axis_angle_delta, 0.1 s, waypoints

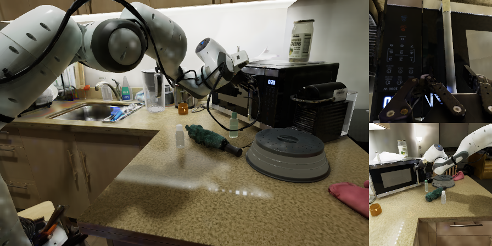R 940 -17 196, 80 -14 -58, 18 98 0, 54. Camera 79 -511 387, 63 70 -33, 73 -68 -4

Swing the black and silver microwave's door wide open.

position: 0.0 0.0 0.0; rotation: -0.04 0.91 -0.42 0.7; gripper: 4.9
